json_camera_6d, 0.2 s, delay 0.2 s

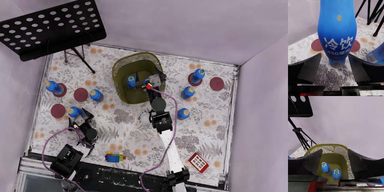R 10 -116 1177, -29 -95 10, 96 -28 4, 86. L -385 104 1485, -62 -75 20, 78 -62 11, 87. Camera 1547, 0 -14 -99
{"right": {"position": [0.010, -0.116, 1.177], "rotation": [0.007, -0.107, -0.994, 0.958, -0.283, 0.037], "gripper": 0.086}, "left": {"position": [-0.385, 0.104, 1.485], "rotation": [-0.047, -0.225, -0.973, 0.779, -0.617, 0.106], "gripper": 0.087}}

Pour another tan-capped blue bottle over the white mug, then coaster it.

{"right": {"position": [0.024, -0.066, 1.198], "rotation": [-0.031, -0.195, -0.980, 0.936, -0.350, 0.040], "gripper": 0.087}, "left": {"position": [-0.384, 0.096, 1.491], "rotation": [-0.055, -0.203, -0.978, 0.811, -0.580, 0.075], "gripper": 0.075}}
